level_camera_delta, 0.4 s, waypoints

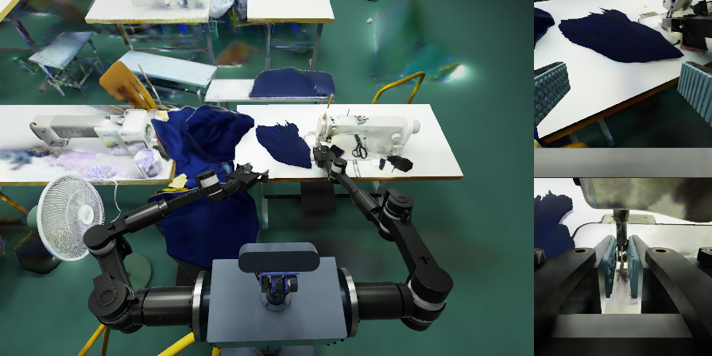R 303 1206 1010, -6 41 91, 100 -1 7, 10. L -15 1062 750, 42 53 74, 89 -8 -45, 84. Camera 1234, 2 84 55, 100 -2 0

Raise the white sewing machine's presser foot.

R499497501501499500497 L500500500500500500500
